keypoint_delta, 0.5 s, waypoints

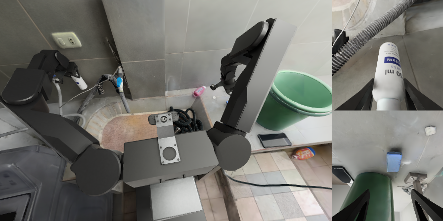R 403 606 587, 43 90 -2, -8 6 99, 64. L -553 531 641, 2 96 28, -100 1 4, 44. Base. Camera 781, 0 81 59, 100 0 0

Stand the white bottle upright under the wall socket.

R500500500500500495500500504 L487587503545501492457501495 B500500500
